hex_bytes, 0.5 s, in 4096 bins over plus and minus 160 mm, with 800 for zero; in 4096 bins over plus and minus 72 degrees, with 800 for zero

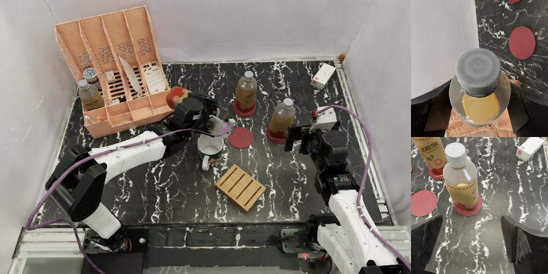R 278 776 475, -9 29 95, 100 -1 10, 91. L -40 753 567, 44 45 78, -8 88 -46, 69. Camera 938, -3 86 51, 100 3 0

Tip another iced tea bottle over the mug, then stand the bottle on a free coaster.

8008008008008008000007BA61B9E689B8CC41AB2F
